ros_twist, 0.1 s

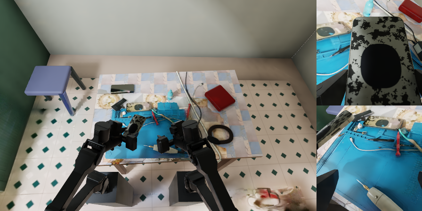R 194 -95 201, 57 53 -63, 46 -84 -28, 86. L 217 76 174, 60 -58 -55, -47 -82 33, 67. Camera -113 -45 979, 50 -1 -86, -1 -100 1

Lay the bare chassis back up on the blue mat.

right_twist: {linear: {x: -0.016, y: -0.017, z: -0.100}, angular: {x: -0.98, y: 0.26, z: 0.99}}
right_gripper: {position: 0.086}
left_twist: {linear: {x: 0.028, y: 0.014, z: -0.137}, angular: {x: 0.54, y: -0.17, z: -0.49}}
left_gripper: {position: 0.060}
